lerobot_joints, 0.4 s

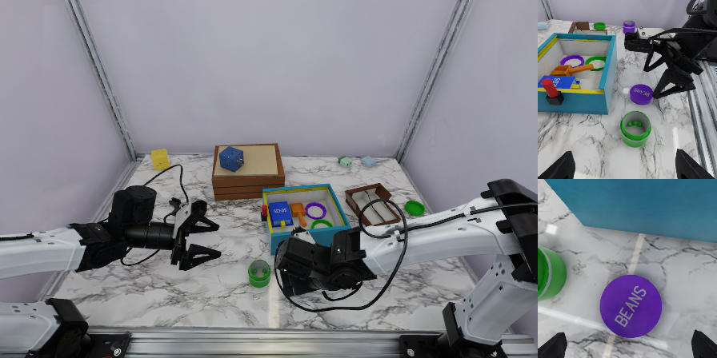R joints 75 95 55 -32 25 56, 158 -94 60, 48 15 -86, 27 -96 -1, 89. L joints -38 64 25 13 39 16, 185 120 161, 17 -92 -35, -98 -19 3, 77. Camera -180 1 658, 76 -1 -64, 0 -100 1
{"right_j1.pos": 75.1, "right_j2.pos": 95.1, "right_j3.pos": 54.7, "right_j4.pos": -32.3, "right_j5.pos": 24.8, "right_j6.pos": 55.8, "right_grip.pos": 94, "left_j1.pos": -37.7, "left_j2.pos": 64.4, "left_j3.pos": 25.1, "left_j4.pos": 12.5, "left_j5.pos": 38.7, "left_j6.pos": 15.5, "left_grip.pos": 81}

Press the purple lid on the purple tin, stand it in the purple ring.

{"right_j1.pos": 72.4, "right_j2.pos": 100.0, "right_j3.pos": 52.7, "right_j4.pos": -24.2, "right_j5.pos": 24.0, "right_j6.pos": 52.5, "right_grip.pos": 95, "left_j1.pos": -37.7, "left_j2.pos": 64.4, "left_j3.pos": 25.1, "left_j4.pos": 12.5, "left_j5.pos": 38.7, "left_j6.pos": 15.5, "left_grip.pos": 81}
